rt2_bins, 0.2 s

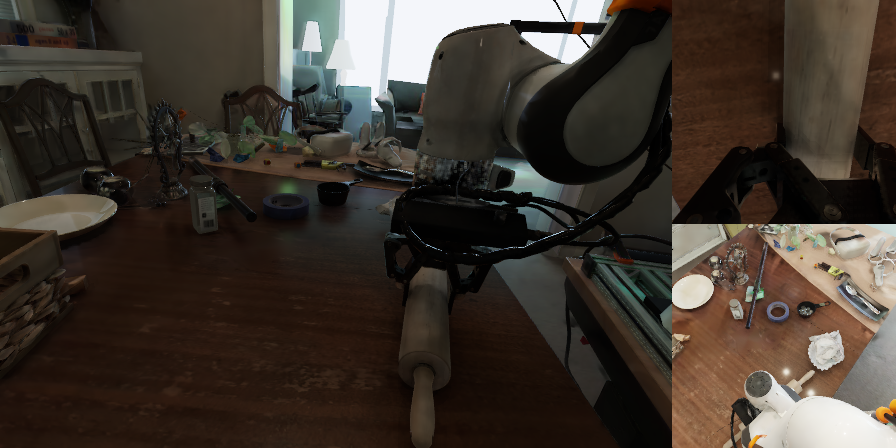R 415 77 21, -1 0 -100, 100 -2 -1, 58. Camera 459 529 326, 19 -89 -41, -97 -23 6

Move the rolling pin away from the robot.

0 146 133 138 129 128 128 204
